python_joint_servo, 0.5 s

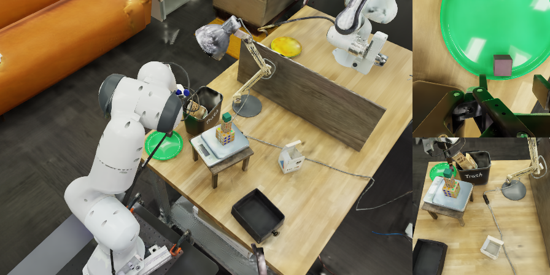R joints -3 33 29 -119 -27 145 29, 520 261 88, -1 0 -100, -25 97 0, 55. Camera -133 -480 1295, 47 37 -80, 62 -78 0
arm.servo_j([-0.055, 0.572, 0.505, -2.074, -0.479, 2.538, 0.506])
arm.gripper.move(0.055)

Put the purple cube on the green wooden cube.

arm.servo_j([-0.011, 0.659, 0.447, -2.049, -0.536, 2.600, 0.543])
